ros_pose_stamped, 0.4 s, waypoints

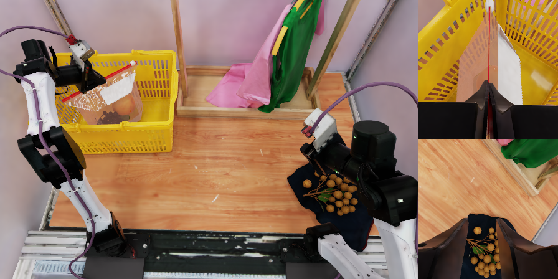R 188 -234 333, 73 43 -52, 65 -68 34, 35. L 466 370 264, 59 -68 -43, -77 -63 -6, 2. Camera -167 0 971, 51 3 -86, 3 -100 -1
right_pose: {position: {x: 0.1883, y: -0.2342, z: 0.3333}, orientation: {x: -0.778, y: -0.396, z: -0.487, w: 0.030}}
right_gripper: {position: 0.0350}
left_pose: {position: {x: 0.4663, y: 0.3696, z: 0.2636}, orientation: {x: 0.758, y: -0.376, z: 0.492, w: 0.203}}
left_gripper: {position: 0.0017}

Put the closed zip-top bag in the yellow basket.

right_pose: {position: {x: 0.1882, y: -0.2338, z: 0.3343}, orientation: {x: -0.778, y: -0.397, z: -0.485, w: 0.029}}
right_gripper: {position: 0.0355}
left_pose: {position: {x: 0.4548, y: 0.3621, z: 0.2424}, orientation: {x: 0.774, y: -0.359, z: 0.467, w: 0.233}}
left_gripper: {position: 0.0000}
